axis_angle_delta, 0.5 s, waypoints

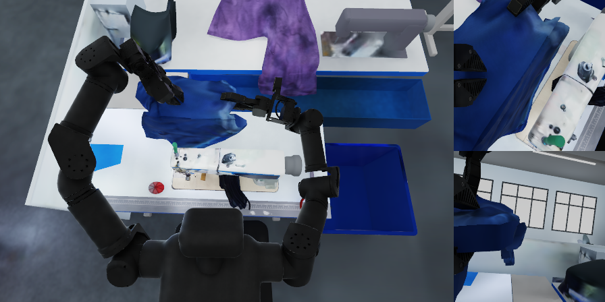R 574 -28 328, 23 97 -1, 10 -4 -99, 45. L 533 134 400, 8 -32 -95, -48 82 -32, 10. Camera 68 -50 1209, 31 1 -95, 0 -100 -1

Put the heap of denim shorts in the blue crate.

right position: 0.1 0.4 1.5; rotation: -1.00 -0.05 -0.02 4.0; gripper: 0.0
left position: -0.1 -0.3 0.1; rotation: -0.59 -0.55 -0.60 0.9; gripper: 0.0
